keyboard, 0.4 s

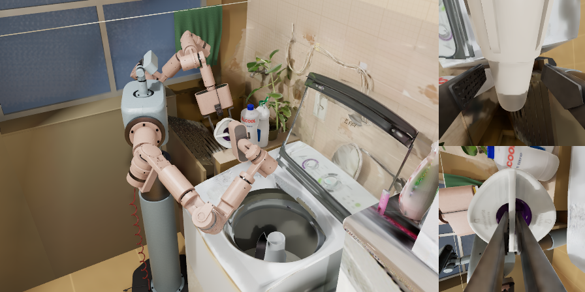R 49 880 1376, -21 35 91, 16 93 -32, 7. L 15 918 1498, 27 94 -18, -94 21 -28, 81. Camera 1603, 0 56 83, 100 0 0

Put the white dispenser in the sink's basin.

R> x7 L> d2 w1 x66
